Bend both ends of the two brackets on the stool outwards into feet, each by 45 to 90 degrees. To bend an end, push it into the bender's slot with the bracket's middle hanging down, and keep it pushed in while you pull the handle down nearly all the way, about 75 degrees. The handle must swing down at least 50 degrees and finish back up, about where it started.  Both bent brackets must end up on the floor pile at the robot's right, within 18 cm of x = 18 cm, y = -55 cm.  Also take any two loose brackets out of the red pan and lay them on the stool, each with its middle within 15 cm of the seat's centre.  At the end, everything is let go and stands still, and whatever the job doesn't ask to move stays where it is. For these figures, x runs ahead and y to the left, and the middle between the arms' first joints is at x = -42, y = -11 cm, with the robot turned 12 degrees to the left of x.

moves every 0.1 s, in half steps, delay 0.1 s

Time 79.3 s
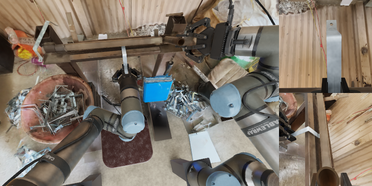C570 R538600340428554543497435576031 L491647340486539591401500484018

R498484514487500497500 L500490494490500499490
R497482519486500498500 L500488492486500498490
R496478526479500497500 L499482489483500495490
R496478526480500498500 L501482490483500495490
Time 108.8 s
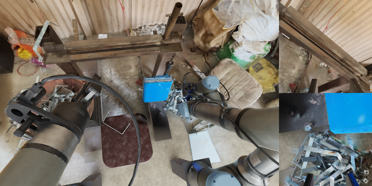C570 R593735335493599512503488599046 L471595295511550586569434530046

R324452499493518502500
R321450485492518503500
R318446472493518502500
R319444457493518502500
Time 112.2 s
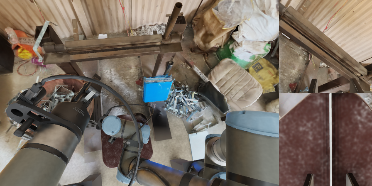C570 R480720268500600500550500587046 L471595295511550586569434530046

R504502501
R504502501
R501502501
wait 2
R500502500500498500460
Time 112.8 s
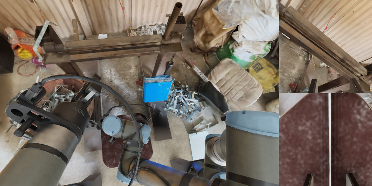C570 R481720268500600500550500587046 L471595295511550586569434530046

R500502500500498500460
R500500500500498500460
R500500500500500500471
R500500500500500500487
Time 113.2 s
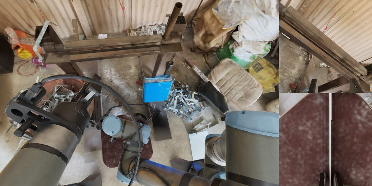C570 R481720269500600500549500587009 L471595295511550586569434530046

R500500500500500500494
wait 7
R500490500
R500482500
R500462500
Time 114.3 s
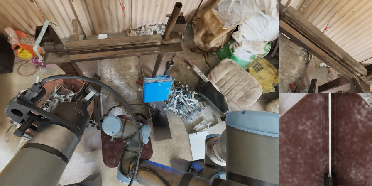C570 R481720268500600500549500587002 L471595295511550586569434530046

R497450500500500503497
R500420508497500516497
R504400514492498527497
R513388528491498535497
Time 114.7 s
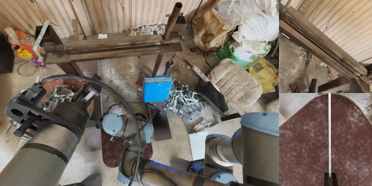C570 R481709269495600499549503587002 L471595295511550586569434530046

R516392533491498535497
R521394543492500536497
R521394543492498536497
R524396545491498535497
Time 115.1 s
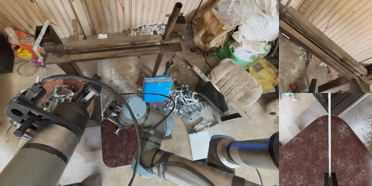C570 R484689276473596493545519587002 L471595295511550586569434530046

R524398545491498535497
R524396548491498535497
R524394548492498536497
R524394551492498536497
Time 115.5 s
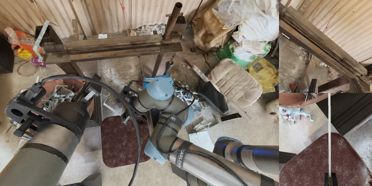C570 R489671284453587487538533586002 L471595295511550586569434530046

R526396549492498536497
R523400547492498533497
R522406544493498532497
R518424534494500524497
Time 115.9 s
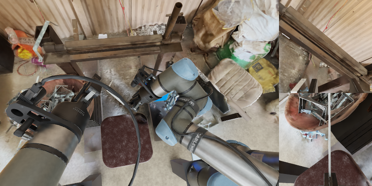C570 R494653293435574482529545584002 L471595295511550586569434530046

R514438529496500520497
R506466514498500511497
R503484505
hold
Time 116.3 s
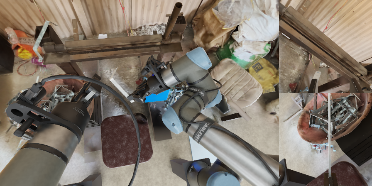C570 R496643298428566481524550583002 L471595295511550586569434530046

hold
hold
L508518497500502500500
L529562486500508500500
L553616467500516500500
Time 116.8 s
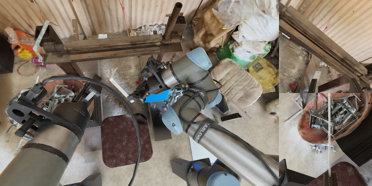C570 R496643298427566481523550583002 L472597295512550586569434529046

L566648449500520500500
L563642444500520500500
L543602455500514500500
L520548478500508500500
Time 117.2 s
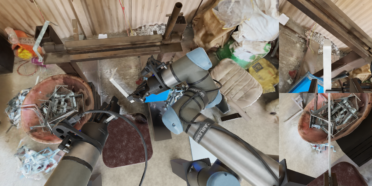C570 R496643298427566481523550583002 L482621287522550584572434521046

L505512494
hold
hold
hold
